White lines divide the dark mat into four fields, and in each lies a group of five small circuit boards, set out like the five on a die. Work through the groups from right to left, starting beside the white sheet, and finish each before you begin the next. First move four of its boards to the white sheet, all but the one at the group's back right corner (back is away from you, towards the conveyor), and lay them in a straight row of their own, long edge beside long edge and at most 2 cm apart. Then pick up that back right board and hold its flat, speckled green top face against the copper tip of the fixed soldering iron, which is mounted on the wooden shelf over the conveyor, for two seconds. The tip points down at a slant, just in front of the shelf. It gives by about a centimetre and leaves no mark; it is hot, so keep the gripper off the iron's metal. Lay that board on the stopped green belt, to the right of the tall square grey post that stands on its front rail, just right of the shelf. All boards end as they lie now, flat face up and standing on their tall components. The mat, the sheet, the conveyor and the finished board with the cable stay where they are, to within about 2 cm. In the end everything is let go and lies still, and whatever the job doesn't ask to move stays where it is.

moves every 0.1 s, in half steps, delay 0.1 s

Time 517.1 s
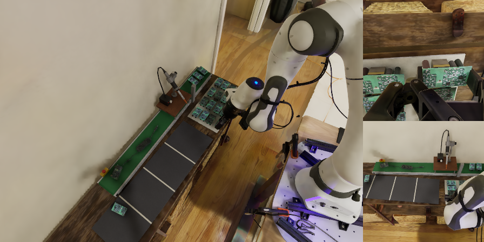C559 R550743389474597504443488419061e594584367

R481516522506500503490
R481512522506500503490
R481510522506500503490
R481508522508500503490
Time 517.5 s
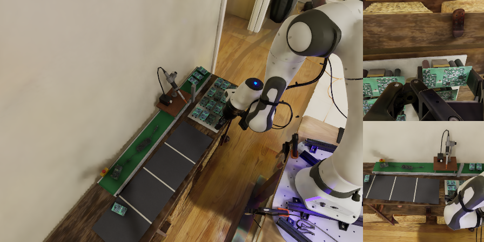C559 R550744389475597503443488419061e593585367

R481508522506500503490
R484508516506498503490
R486508510
R495504507
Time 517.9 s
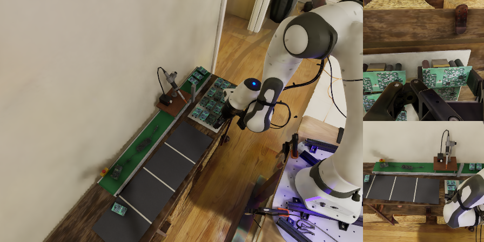C559 R548745391474596506443489418061e591586367

hold
hold
R504496501
R502496498
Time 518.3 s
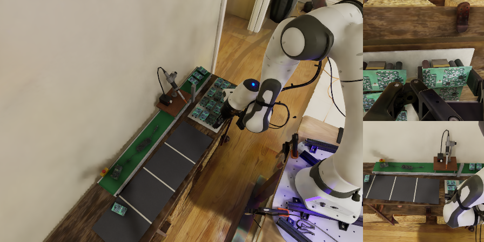C559 R547746392473596506444490418061e590587367

R502496498
R502496498
R502496498
R502496498
R502496498
R502496498
R502496498
R501496496
R501496496
R499496496
R499496496
R499496496
R501496496
R501496496
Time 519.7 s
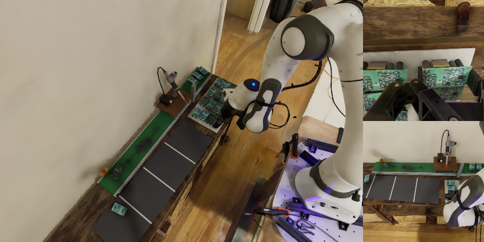C559 R547746392473596506444490418061e591587367

R503496496
R502496498
hold
hold
hold
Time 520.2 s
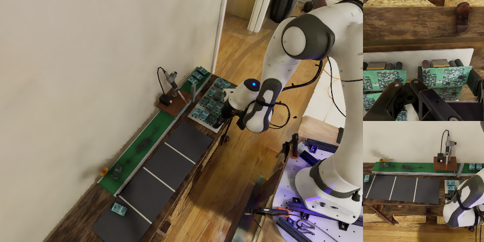C559 R547746391473596506444489418061e591587367

hold
hold
hold
R500502500500500500515
R500502500500500500515
